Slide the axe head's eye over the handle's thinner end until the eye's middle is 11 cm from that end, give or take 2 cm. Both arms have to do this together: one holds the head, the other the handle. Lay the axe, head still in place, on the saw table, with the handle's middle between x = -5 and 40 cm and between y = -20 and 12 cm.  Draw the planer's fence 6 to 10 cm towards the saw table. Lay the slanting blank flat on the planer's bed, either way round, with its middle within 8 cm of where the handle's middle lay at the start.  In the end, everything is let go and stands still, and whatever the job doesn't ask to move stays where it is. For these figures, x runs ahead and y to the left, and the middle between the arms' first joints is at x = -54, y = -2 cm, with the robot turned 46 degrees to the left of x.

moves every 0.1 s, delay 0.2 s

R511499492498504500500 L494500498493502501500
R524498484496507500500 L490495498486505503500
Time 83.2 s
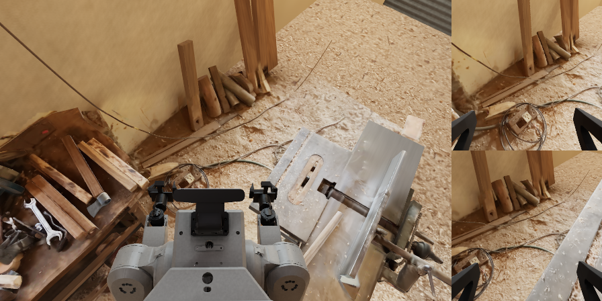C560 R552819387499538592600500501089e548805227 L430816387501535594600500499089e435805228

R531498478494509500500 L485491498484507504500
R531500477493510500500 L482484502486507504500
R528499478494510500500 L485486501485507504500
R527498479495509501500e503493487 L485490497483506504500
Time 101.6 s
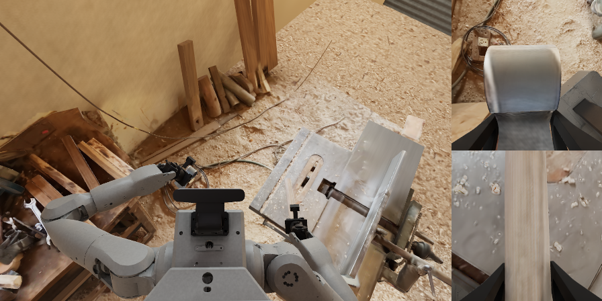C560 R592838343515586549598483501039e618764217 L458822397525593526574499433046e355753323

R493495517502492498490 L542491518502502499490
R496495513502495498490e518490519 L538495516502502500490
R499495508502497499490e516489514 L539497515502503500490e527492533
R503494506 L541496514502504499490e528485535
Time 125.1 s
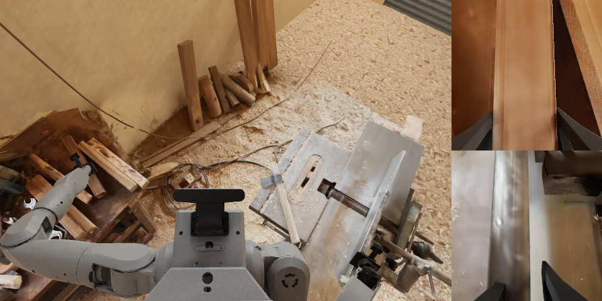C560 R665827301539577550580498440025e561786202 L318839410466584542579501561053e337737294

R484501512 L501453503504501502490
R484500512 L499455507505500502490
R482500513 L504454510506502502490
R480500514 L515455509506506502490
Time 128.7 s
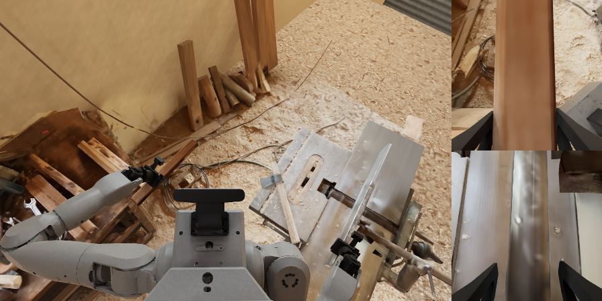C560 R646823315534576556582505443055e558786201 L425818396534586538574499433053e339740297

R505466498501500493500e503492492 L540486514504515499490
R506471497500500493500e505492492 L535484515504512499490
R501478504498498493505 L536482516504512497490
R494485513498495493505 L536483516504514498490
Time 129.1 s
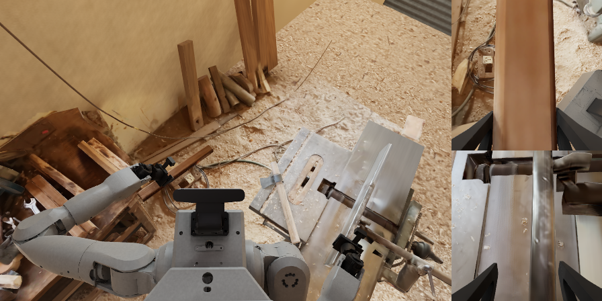C560 R642811318533571562584508446055e558785200 L439819397541586530561498421053e343745304

R492487517498493494500 L533485517505513499490
R491487518498492494506 L535484516505512498490
R492488518497492493505 L536483515504513497490e514499530
R491488520498492493500 L536484516504514498490e515497532
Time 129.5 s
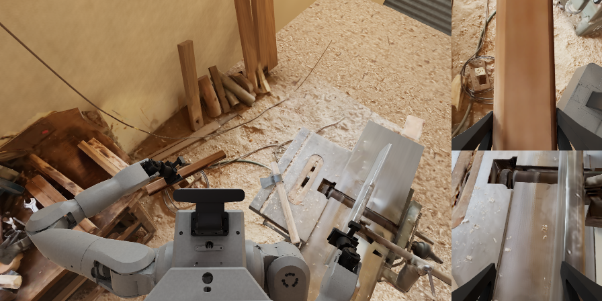C560 R636808325527571565589508455060e561784200 L448819398545586523548498412053e347749312

R489489522498492494505 L537482518504514498490
R490489522498492493505 L538479521506514497490
R490488523499491493500 L539480518505514497490
R490487524499491493506 L537484513504514498490
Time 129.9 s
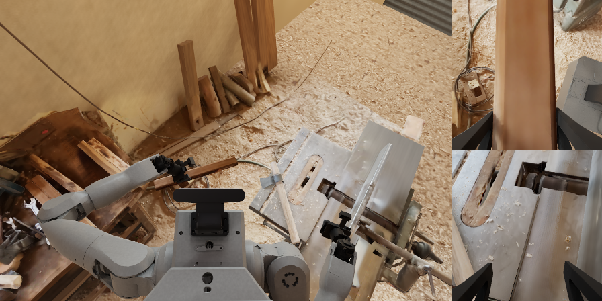C560 R626805334518572567594507468066e569783201 L460820399549586513531497405053e353750322

R491488524499492493505 L538485513503514498490
R490488526500492494500 L538483514503514497490
R490487527500492493505 L539482516504514497490
R491488526500491493505 L539483515504514497490
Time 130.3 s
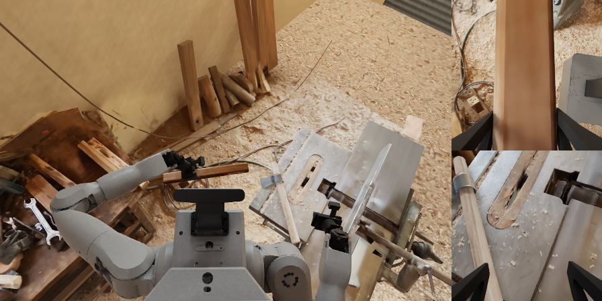C560 R615803343507572569598507483071e581781204 L472820400551586504512497401053e360752332

R490488526500491493500 L538484513503514498490
R489489525500491493505e543487519 L539484512503514498490
R487489526500490492505 L540483513503515497490
R490489525501490492500 L538483514503514497490
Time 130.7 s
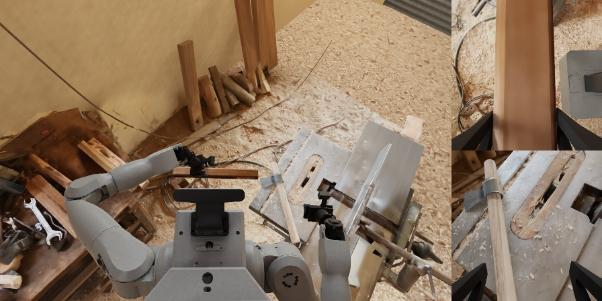C560 R605800353496573569600507498076e595778209 L484821402551586494494497400053e370752343

R489489526501490493500 L539483513503514497490
R486490526501489493500e542484530 L540484512503514498490
R488491525501490493500 L538485511503514498490
R488490525501489492500 L540484511503514497490
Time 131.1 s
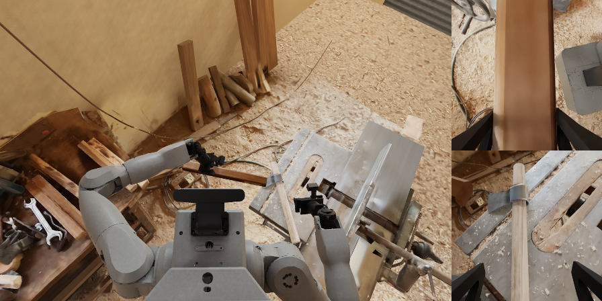C560 R594798361484574566598507516079e609774218 L496821404549586484475497403053e381752352

R485490526501489493500e542478538 L541484511502515497490
R486491524502490493500e541473536 L537484511502513498490e538501519
R485492525502488492500e542469542 L539484510502514498490e540502517
R482492527502486492500 L542485509501515497490
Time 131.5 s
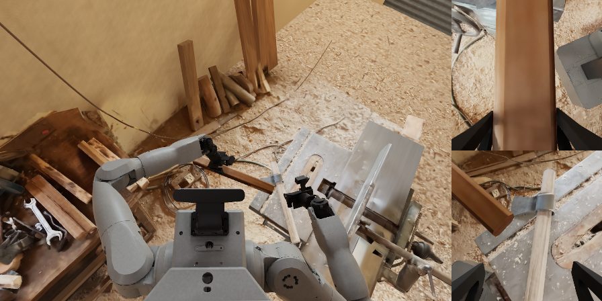C560 R582797368473576559594507535079e624767232 L509821406544586475455497411053e396752361

R483491526502488493500e538467550 L539489507501513497490
R482489529503487493500e538460556 L527486506502507497490
R479490530503486492500e539451564 L514483506501502497490
R479491531503486492500e536446568 L505484507
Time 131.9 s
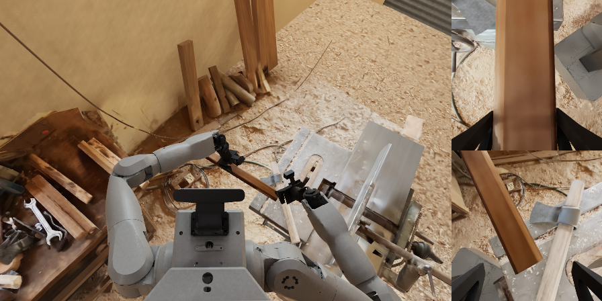C560 R572797372465578552587507549079e635758245 L520822407541585468442497419053e408753366

R475489533503484493500e537428581 L502486508
R473488536503483493500e536398598 L503485508
R473489536503483493500e521448581 L504485507e500500500
R475493532503485493500e513463570 L504487506e501502500
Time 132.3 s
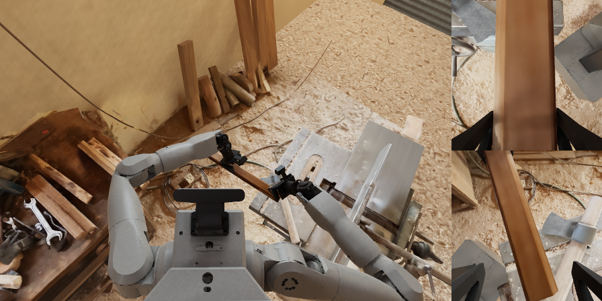C560 R563795377458579545579507561079e645744262 L521821407540585467441497420053e410753366

R465501527500483494500e502497564 L503493503
R458502527500482495500e493524559 L500502498
R455501528501482496500e486546553 L500503498
R455499528502482496500e482565544
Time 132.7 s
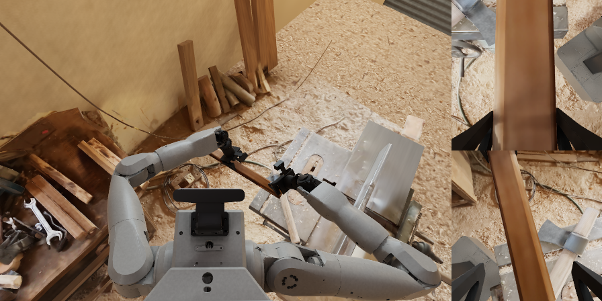C560 R564793380458580543576504565079e650729272 L522817409542585468441499419053e410753366

R458500525502484497500e479581532 L501498501
R463501522502486497500e478596519
R469500520502488497500e478610504
R477500518503491497500e479622490
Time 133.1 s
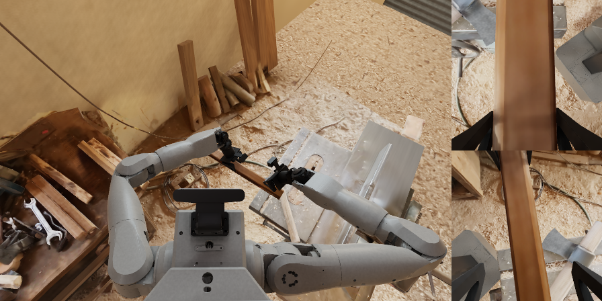C560 R555793384454581536567505574079e651714290 L522817409542585468441499419053e410753366

R486498516504493497500e481634474
R495497513505496497500e485642459
R501497512505499498500e488647448
R503497511505501498500e489649446
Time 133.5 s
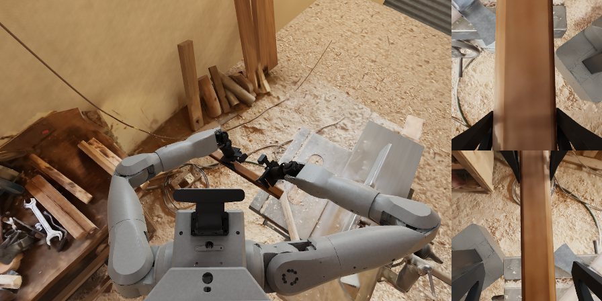C560 R548794387452582529559506580079e648706303 L522818408542585468441499419053e410753366

R503496511506501498500e489650444
R503496510506500498500e490650444
R504497511506500497500e489650445
R502498507503500498500e489649445
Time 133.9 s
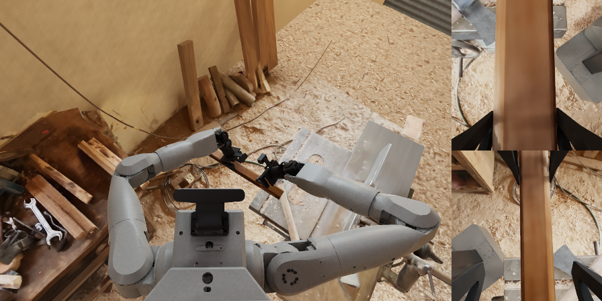C560 R548794387452582530560505580079e648706304 L522817409542585468441499419053e410753366

R501498505e489649444
R501499503e490650443
Re490650443
Re490650443
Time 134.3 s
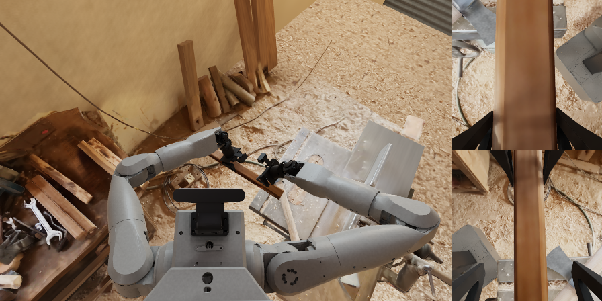C560 R549793389453582533560502580079e648706304 L522818409542585468441499419053e410753366

Re490650443
R498514503499500497500
R495529505497500495500
R493531504496499494500e477465553
R492530504497498494500e473465553
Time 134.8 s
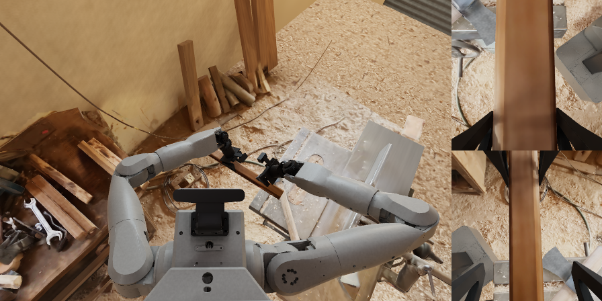C560 R549798390456583533561501580079e646703309 L522818409542585468441499419053e410753366

R495528504498498495500e471467550
R496525506499499496500e471471546
R497515504499499497500e475474535
R498512503499499498493e480480527
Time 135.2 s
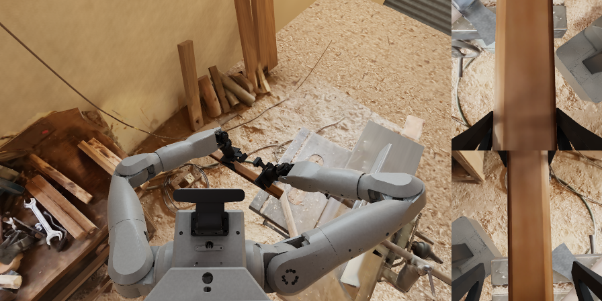C560 R547808390459586529560501580079e639695323 L522818409542585468441499419053e410753366

R499509503500499499493
R500509503501499500495
R501509501e484487517
R501510498e480483520
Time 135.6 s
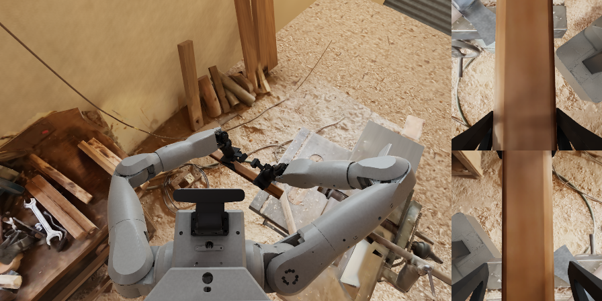C560 R546812392460587529559500581072e632688333 L522818409542585468441499419053e410753366

R499507500
R495501505
R499504503e483489515
R501506500e481485517
